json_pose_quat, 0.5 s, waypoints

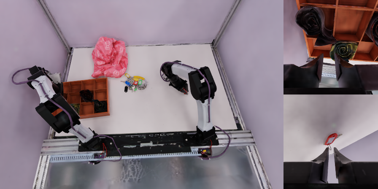R 319 -267 25, -4 -51 -86, 64 -68 37, 15. L 239 507 118, 19 9 -98, 16 -99 -6, 28. Camera -177 47 947, 47 -2 -89, -5 -100 0
{"right": {"position": [0.319, -0.267, 0.025], "rotation": [0.243, 0.909, 0.322, -0.106], "gripper": 0.015}, "left": {"position": [0.239, 0.507, 0.118], "rotation": [0.039, -0.991, -0.075, -0.099], "gripper": 0.028}}

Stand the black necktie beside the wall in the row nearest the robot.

{"right": {"position": [0.320, -0.266, 0.025], "rotation": [0.243, 0.909, 0.322, -0.102]}, "left": {"position": [0.301, 0.546, 0.099], "rotation": [0.100, -0.985, -0.109, -0.087], "gripper": 0.029}}
